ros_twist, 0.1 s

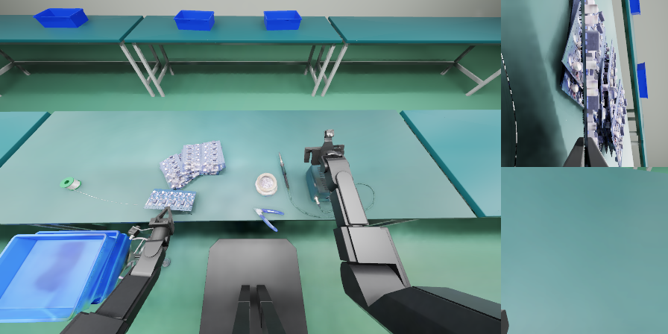R 608 -276 189, 84 -10 -53, -2 -99 16, 99. L 377 372 70, 95 13 -27, 29 -17 94, 2. Base. Camera 220 26 702, 50 -1 -87, 0 -100 1

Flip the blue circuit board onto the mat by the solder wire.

right_twist: {linear: {x: 0.000, y: 0.000, z: 0.000}, angular: {x: 0.00, y: 0.00, z: 0.00}}
right_gripper: {position: 0.099}
left_twist: {linear: {x: -0.004, y: 0.005, z: -0.066}, angular: {x: -0.39, y: 0.17, z: 0.11}}
left_gripper: {position: 0.000}
cmd_vel: {linear: {x: 0.000, y: 0.000}, angular: {z: 0.00}}
